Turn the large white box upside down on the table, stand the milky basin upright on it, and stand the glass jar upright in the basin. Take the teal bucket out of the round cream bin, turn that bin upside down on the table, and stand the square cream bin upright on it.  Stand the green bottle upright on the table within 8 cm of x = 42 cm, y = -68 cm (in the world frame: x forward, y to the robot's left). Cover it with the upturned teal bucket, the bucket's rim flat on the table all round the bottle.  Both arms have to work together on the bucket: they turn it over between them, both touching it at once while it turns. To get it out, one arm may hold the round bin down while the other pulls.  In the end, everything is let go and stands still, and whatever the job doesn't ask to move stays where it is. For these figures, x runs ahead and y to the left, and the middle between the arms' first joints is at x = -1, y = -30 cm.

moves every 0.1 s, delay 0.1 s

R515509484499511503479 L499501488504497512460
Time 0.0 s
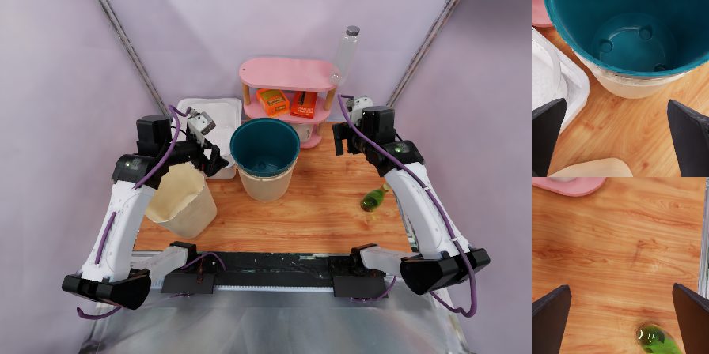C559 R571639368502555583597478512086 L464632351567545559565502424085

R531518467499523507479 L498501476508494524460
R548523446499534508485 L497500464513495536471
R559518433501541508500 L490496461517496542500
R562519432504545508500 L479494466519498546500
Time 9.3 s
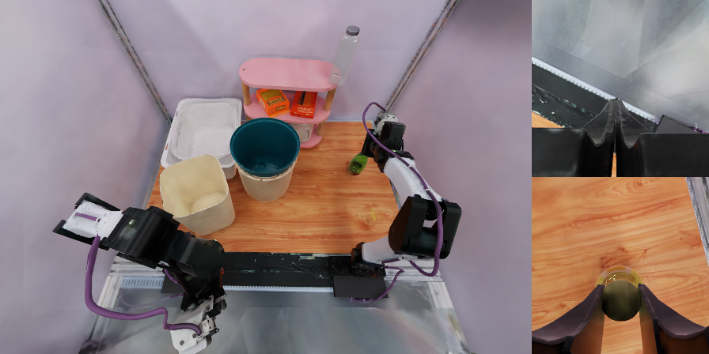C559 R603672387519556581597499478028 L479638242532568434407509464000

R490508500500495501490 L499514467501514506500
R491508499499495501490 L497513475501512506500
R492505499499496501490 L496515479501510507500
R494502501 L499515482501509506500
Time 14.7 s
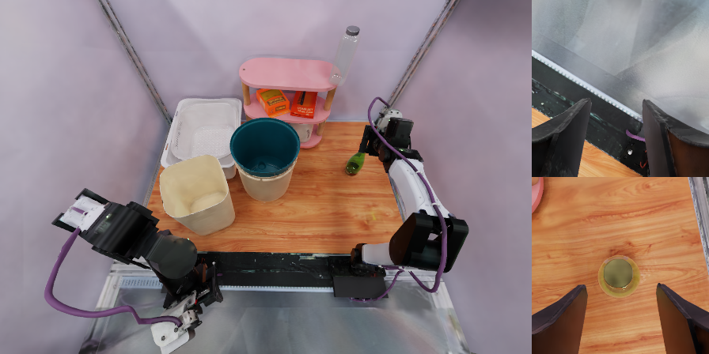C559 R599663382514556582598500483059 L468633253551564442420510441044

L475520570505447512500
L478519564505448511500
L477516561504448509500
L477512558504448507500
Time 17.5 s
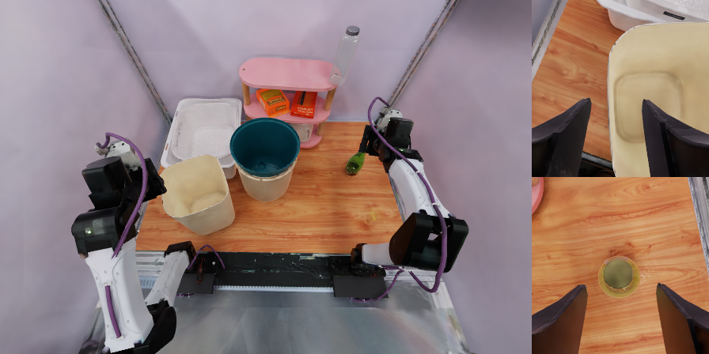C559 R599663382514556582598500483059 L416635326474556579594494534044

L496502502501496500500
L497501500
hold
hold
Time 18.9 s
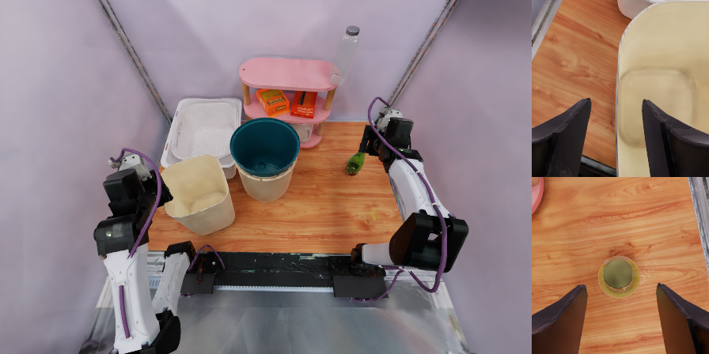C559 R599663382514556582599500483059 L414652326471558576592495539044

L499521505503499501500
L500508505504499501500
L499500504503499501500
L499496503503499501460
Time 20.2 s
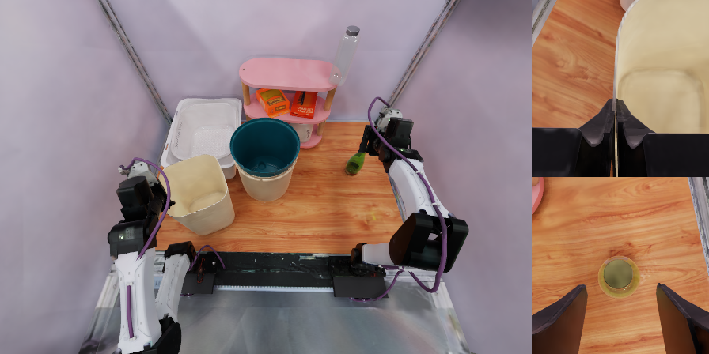C559 R599663382514556582599500483059 L414657327470558576592496540002

L501471500503500501499
L501474500506500501499
L501478501507500500499
L501480502507500500499
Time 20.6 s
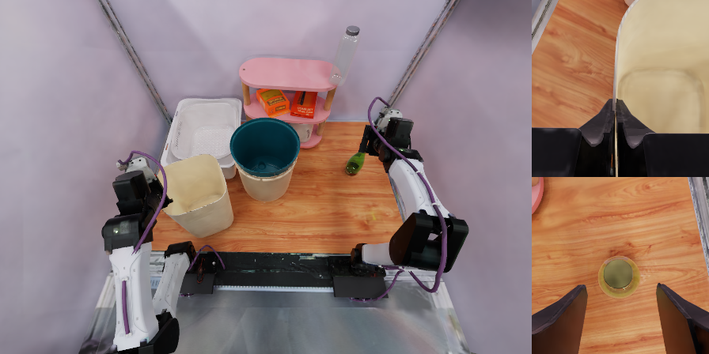C559 R599663382514556582599500483059 L414655326470560574592497540002

L502479503507500500499
L501478503508500500499
L501480503508500500499
L501486503506500500499
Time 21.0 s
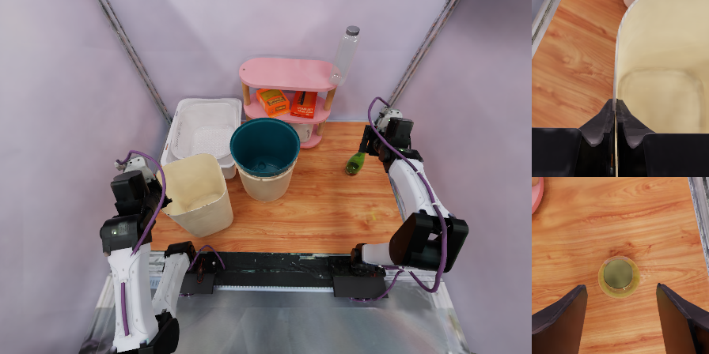C559 R599663382514556582599500483059 L414651326469558575592497540002

L501493503503500500499
L500496504
L500497504
L500498504
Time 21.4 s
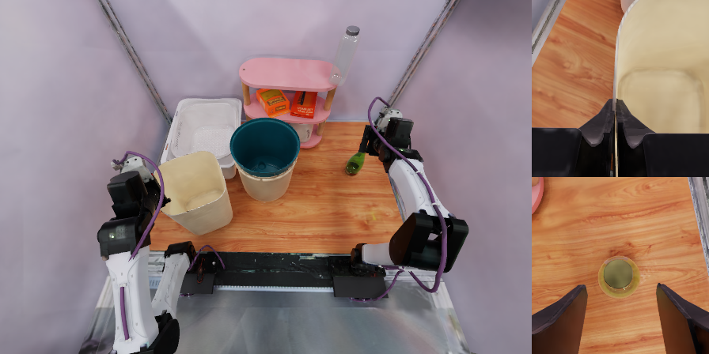C559 R599663382514556582599500483059 L414650326469556577592496540002

L500498503
L500498503
L500498502
hold
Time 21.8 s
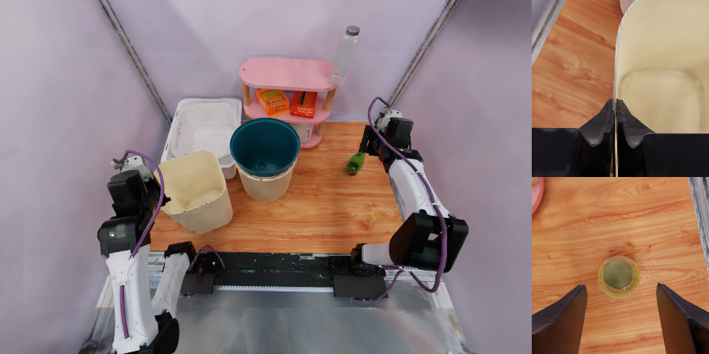C559 R599663382514556582599500483059 L414650327469556577592496540002

hold
hold
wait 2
L510492499498508499499
L519482498496517498499
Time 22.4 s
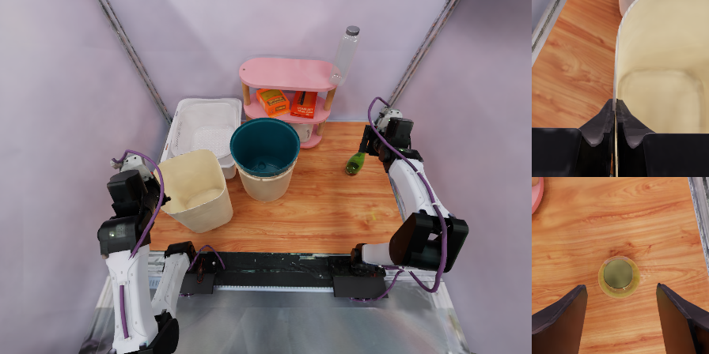C559 R599663382514556582599500483059 L414649327469555577592495540002

L533476497497525498499
L545480495497532498499
L557491490496537499499
L566497486495541499499
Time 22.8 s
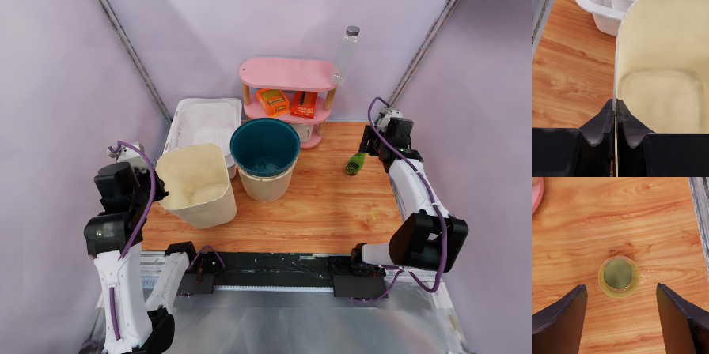C559 R599663382514556582599500483059 L423637329489552585598493517002

L570502481494542500499
L568504479495542501499
L562506474495540502499
L554506472496538502499
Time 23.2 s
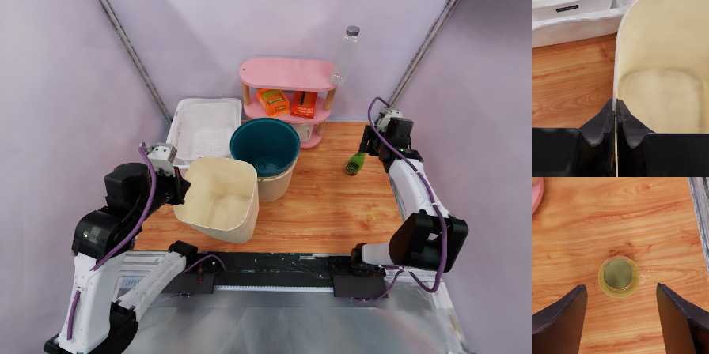C559 R599663382514556582599500483059 L448635324532552579594493467002

L550506471497537503499
L550506469498539503499
L550506466499542503499
L550505464500543502499
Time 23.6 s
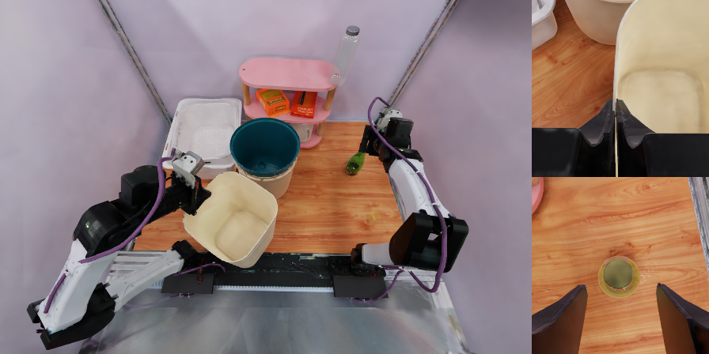C559 R599663382514556582599500483059 L463636316558555561575493434002

L549504462501544501499
L548504460501545500499
L548505456501545500499
L547506452501546500499
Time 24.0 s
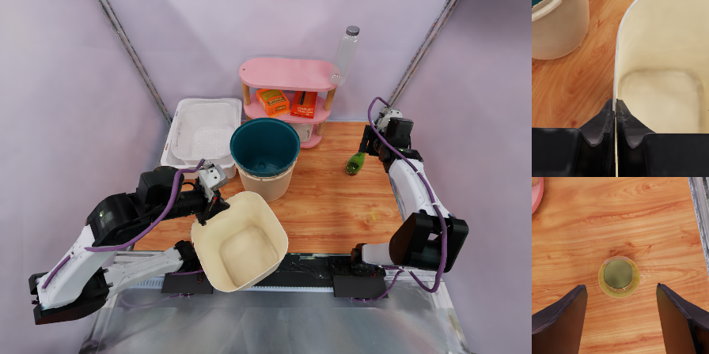C559 R599663382514556582599500483059 L478636306577555534544494410002

L549507445501546499499
L549508440501546499499
L549510436500543500499
L548511433500541500499
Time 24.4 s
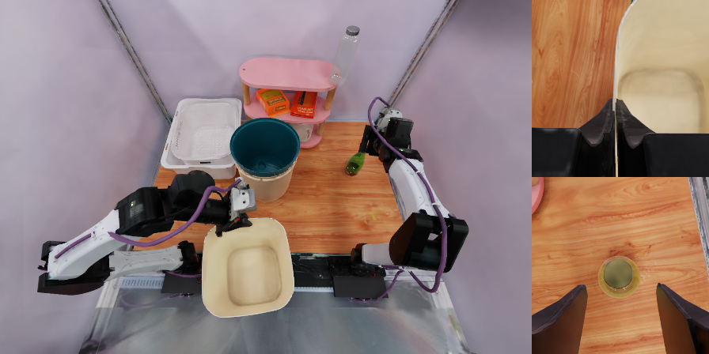C559 R599663382514556582599500483059 L495639291583556499502495400002

L545511434499536500499
L543510437499531500499
L536506446499525499499
L530503453499521498499
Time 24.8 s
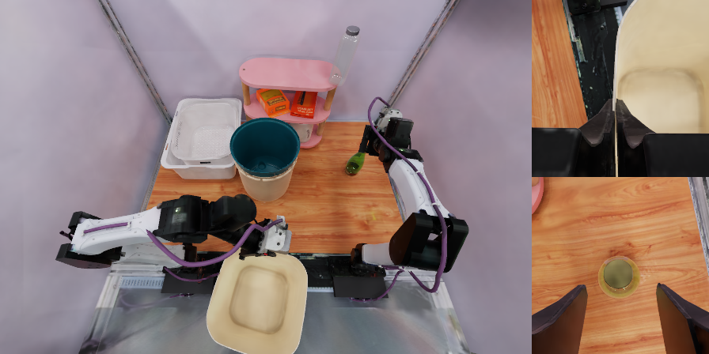C559 R599663382514556582599500483059 L510644272576559473471493404002

L522501462499518498499
L517501467499516499499
L511502472499514499499
L507503475499514500499
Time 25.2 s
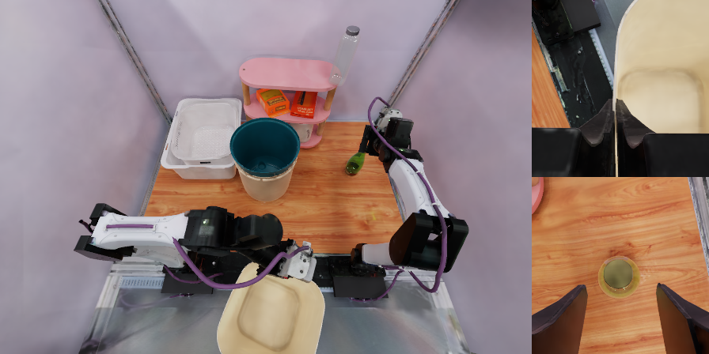C559 R599663382514556582599500483059 L519645263574557464460494408002

L506501479499513498499
L508498481499512496499
L503513486498510497499
L497528489499509499499
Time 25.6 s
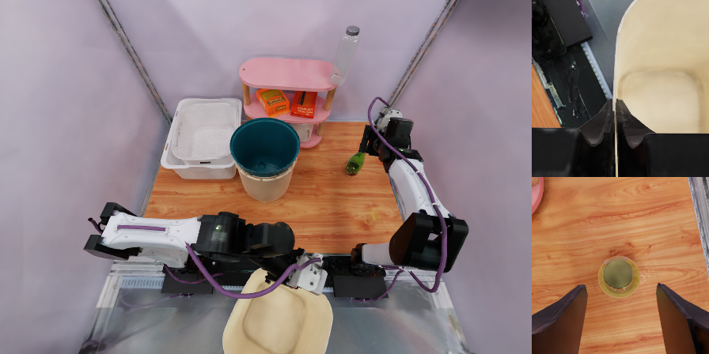C559 R599663382514556582599500483059 L524645259573555460455495411002

L490540491499508503499
L483548493500507507499
L482533494499507506499
L485518494499507503499
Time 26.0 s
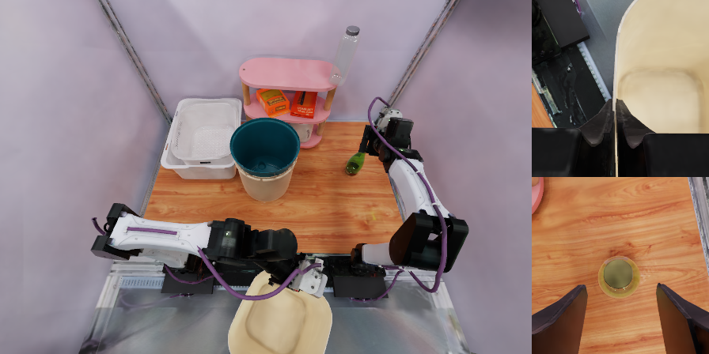C559 R599663382514556582599500483059 L524655259572557459454494411002

L485511494499507502499
L484512494499506504499
L483513494499506504534
L483512494499506504534
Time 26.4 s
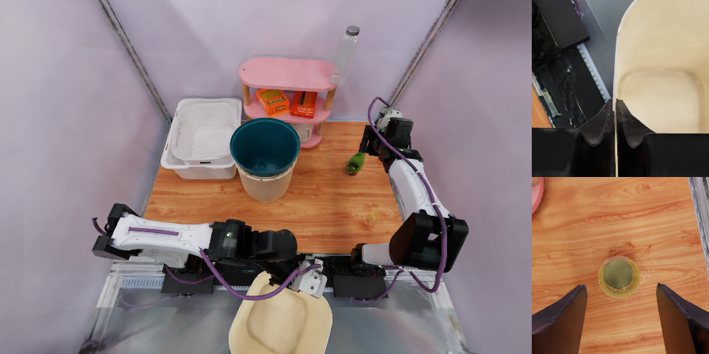C559 R599663382514556582599500483059 L525655258572555458453494412007

L484512496499505504528
L487515500501503506500
L492517502502501506500
L495516504503500506500
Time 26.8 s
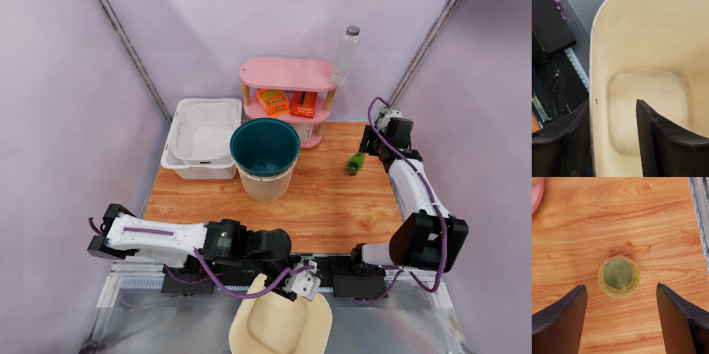C559 R599663382514556582599500483059 L522654256571553453449492414035

L496514504503500505500
L497497504502499505500
L498482503502499504500
L500465502
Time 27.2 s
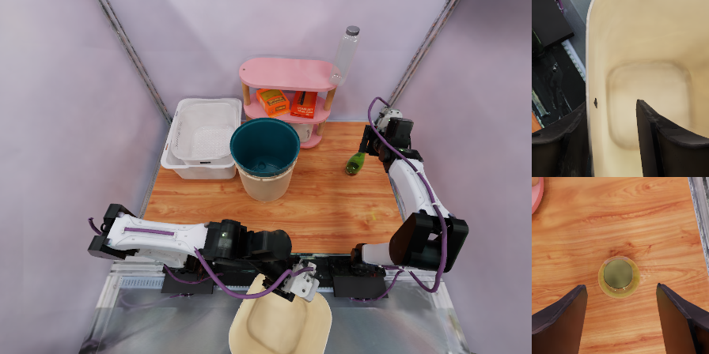C559 R599663382514556582599500483059 L520656256568557453448491415035

L502453502
L502461502
L501477502
L500493502
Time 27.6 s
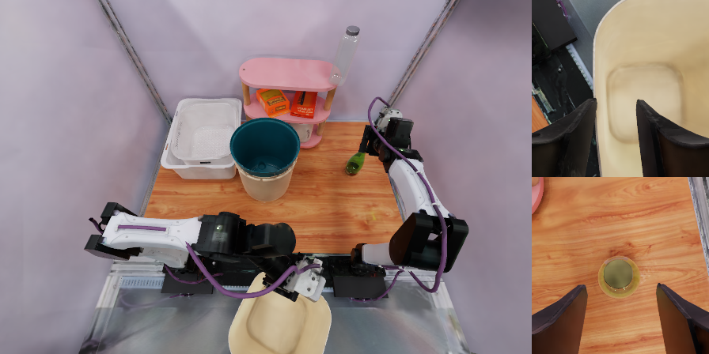C559 R599663382514556582599500483059 L520645257568557454448492415035

L501496501
L502494501
L503493501
L504492501
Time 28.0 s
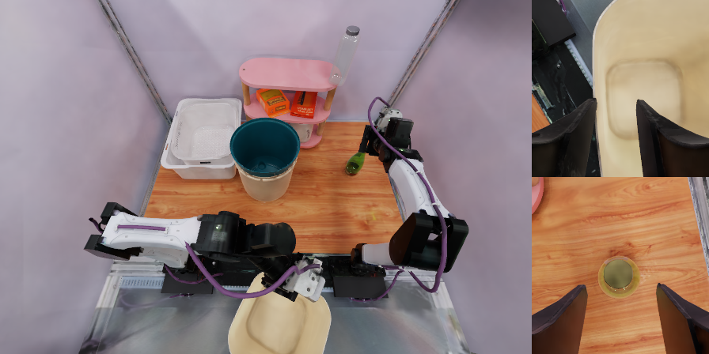C559 R599663382514556582599500483059 L520646257567559454449491415035

L504493500
L503493500
L503496501
L502498501
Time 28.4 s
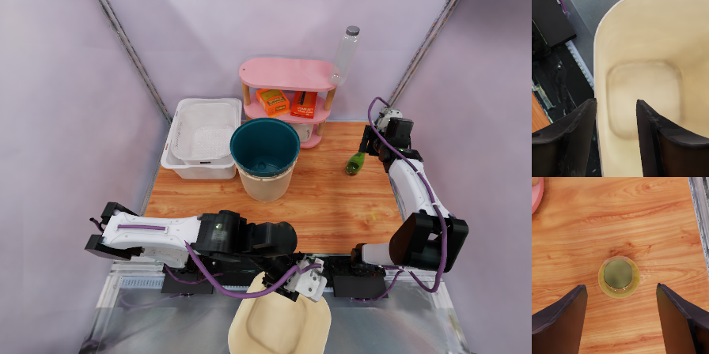C559 R599663382514556582599500483059 L520645257567558454449491415035

L502498501
L502498500
L502498500
L502498500
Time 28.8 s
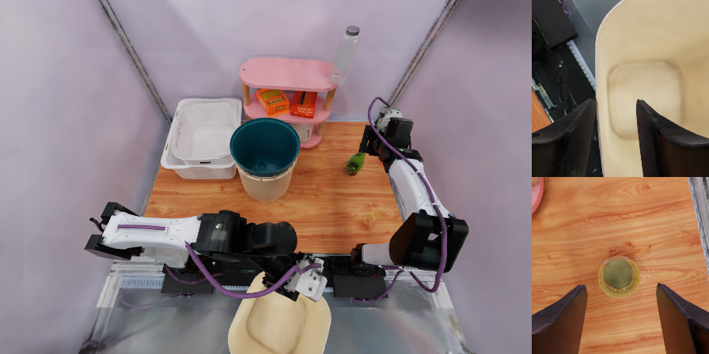C559 R599663382514556582599500483059 L520645257567559455449492414035

L501498499
L501498499
L501498499
L501498499
hold
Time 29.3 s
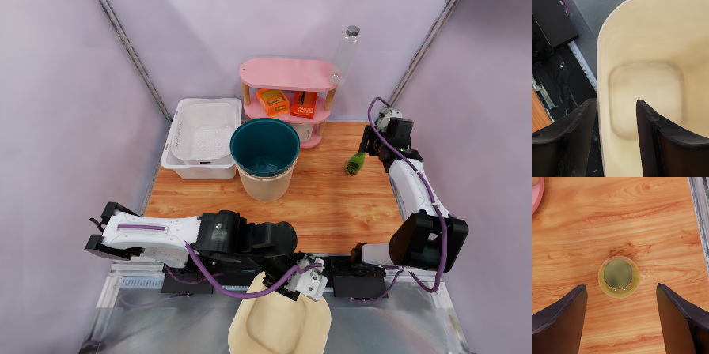C559 R599663382514556582599500483059 L521644257568558455449492414035

hold
hold
R497488494502499504500 L499487501497499500500
R494476488504498508500 L498474502495497500500
R480469483508494518470 L493469513486493499495
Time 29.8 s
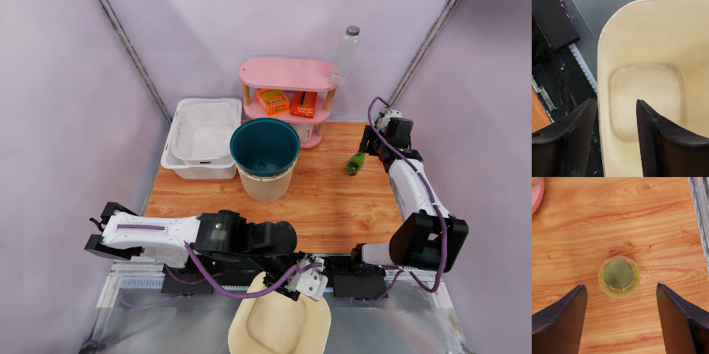C559 R599662381512556582599502484059 L522640257570555455450492414035

R467463480513490528470 L486475524478491501495
R453467479515487537479 L474489542468487503500
R443479477513484542500 L465492549461485501500
R438491477508483546500 L459497549459483500500
